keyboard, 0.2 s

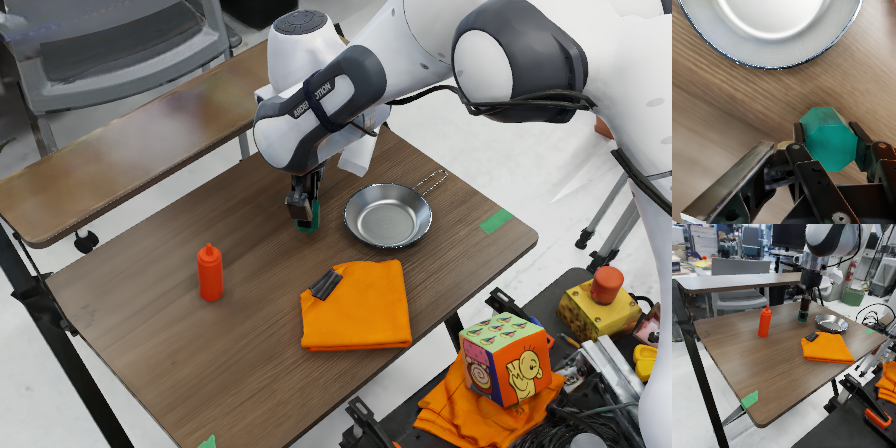R -44 982 916, 0 100 -1, -20 0 -98, 38. Camera 1030, 0 74 67, 100 0 0

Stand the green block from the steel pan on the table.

> d1 f6 x38
